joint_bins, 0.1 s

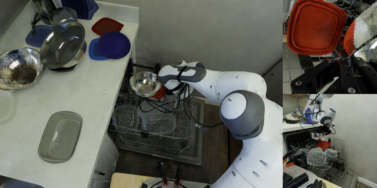R joints -29 51 40 -112 15 172 -34, 668 153 -119, 28 49 -83, -32 86 41, 7. Camera 88 197 825, 45 5 -89, 11 -99 0

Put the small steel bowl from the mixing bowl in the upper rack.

132 131 126 131 129 130 128 0
